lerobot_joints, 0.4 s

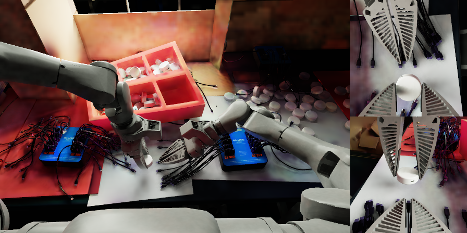R joints -47 -50 -62 -91 26 -3 61, 407 18 33, -15 80 -59, 98 18 0, 8. L joints -25 38 126 -122 -71 53 -16, 394 84 62, 2 -12 -99, -100 1 -2, 48. Camera -34 -32 801, 65 0 -76, -2 -100 -2
{"right_j1.pos": -46.8, "right_j2.pos": -50.4, "right_j3.pos": -62.0, "right_j4.pos": -91.4, "right_j5.pos": 26.1, "right_j6.pos": -3.2, "right_j7.pos": 61.0, "right_grip.pos": 7, "left_j1.pos": -24.8, "left_j2.pos": 38.3, "left_j3.pos": 126.1, "left_j4.pos": -121.9, "left_j5.pos": -71.0, "left_j6.pos": 53.2, "left_j7.pos": -16.4, "left_grip.pos": 40}

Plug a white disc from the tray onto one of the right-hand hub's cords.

{"right_j1.pos": -44.8, "right_j2.pos": -51.3, "right_j3.pos": -65.0, "right_j4.pos": -91.5, "right_j5.pos": 27.6, "right_j6.pos": -2.4, "right_j7.pos": 59.6, "right_grip.pos": 0, "left_j1.pos": -21.7, "left_j2.pos": 38.3, "left_j3.pos": 125.5, "left_j4.pos": -121.3, "left_j5.pos": -69.4, "left_j6.pos": 53.6, "left_j7.pos": -15.2, "left_grip.pos": 31}
